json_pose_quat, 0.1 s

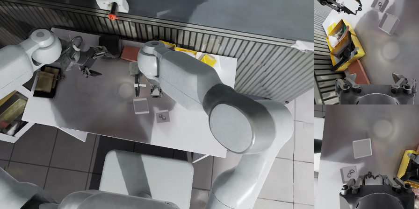R 466 -10 122, 1 -1 -100, 99 17 1, 35. L 538 197 136, 23 -50 -84, -69 53 -50, 88. Camera 143 -63 1113, 27 4 -96, 16 -99 0
{"right": {"position": [0.466, -0.010, 0.122], "rotation": [0.008, 0.645, 0.764, -0.002], "gripper": 0.035}, "left": {"position": [0.538, 0.197, 0.136], "rotation": [0.001, -0.395, 0.873, -0.285], "gripper": 0.088}}

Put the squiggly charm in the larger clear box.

{"right": {"position": [0.427, 0.048, 0.118], "rotation": [-0.001, 0.593, 0.805, 0.002], "gripper": 0.027}, "left": {"rotation": [0.001, -0.396, 0.873, -0.285], "gripper": 0.089}}
